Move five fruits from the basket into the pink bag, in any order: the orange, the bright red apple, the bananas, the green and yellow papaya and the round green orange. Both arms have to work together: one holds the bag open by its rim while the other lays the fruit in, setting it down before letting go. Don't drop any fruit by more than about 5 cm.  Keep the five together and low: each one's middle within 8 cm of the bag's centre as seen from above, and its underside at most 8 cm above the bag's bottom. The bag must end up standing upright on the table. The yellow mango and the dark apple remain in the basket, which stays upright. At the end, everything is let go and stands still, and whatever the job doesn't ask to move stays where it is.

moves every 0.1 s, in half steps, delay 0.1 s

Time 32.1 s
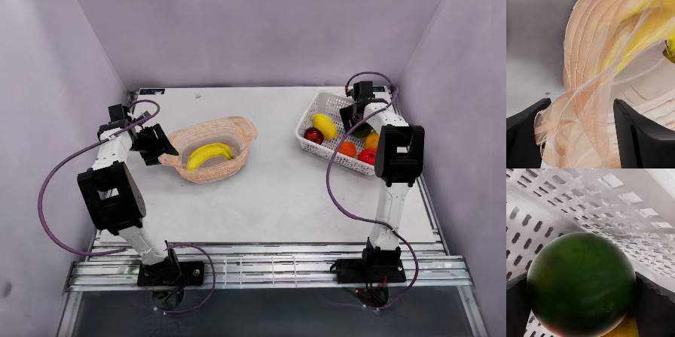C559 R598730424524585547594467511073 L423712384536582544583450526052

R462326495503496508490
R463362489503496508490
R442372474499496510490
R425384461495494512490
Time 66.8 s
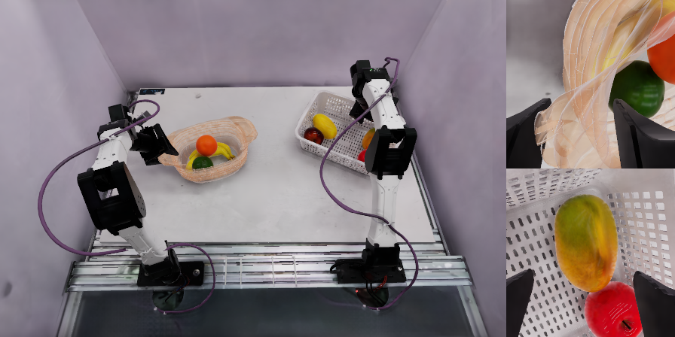C559 R604717413557581512567463435080 L423712385536582544583450525052

R512554499
R507532513512500505500
R505526514514498505500
R505512514514500505500
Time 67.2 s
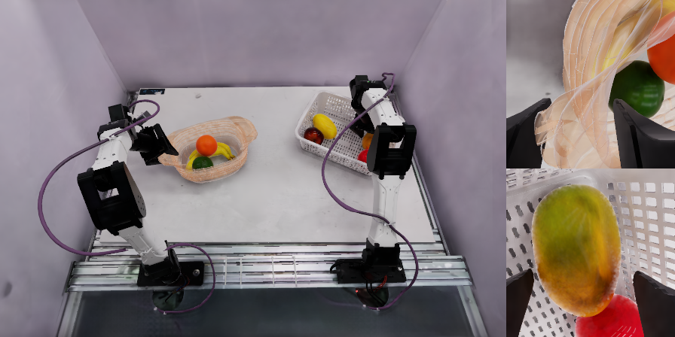C559 R606730409557582505567458439080 L423712385536582544583450525052

R504490522520500505500
R504478524522500506500
R503478518518500505500
R503484516516500505500
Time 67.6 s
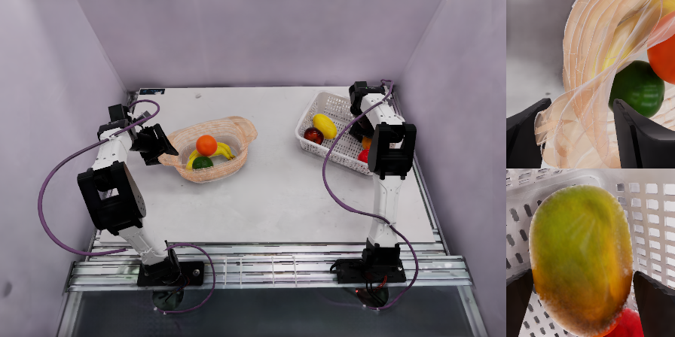C559 R607731409557582508567459438080 L423712385536582544583450525052

R503490514514500505500
R503494512514502505500
R503494512512502505500
R503494512512502505500
